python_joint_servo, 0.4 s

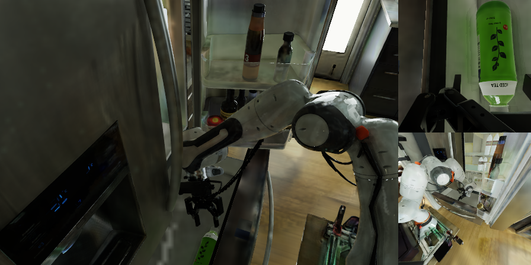R joints -40 39 26 -109 7 110 74, 471 -44 150, -44 49 -75, 88 8 -46, 74. Camera 272 430 1066, 32 -66 -68, -90 -44 0
arm.servo_j([-0.700, 0.678, 0.458, -1.897, 0.120, 1.914, 1.286])
arm.gripper.move(0.074)

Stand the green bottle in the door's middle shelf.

arm.servo_j([-0.669, 0.821, 0.441, -1.780, 0.115, 1.873, 1.304])
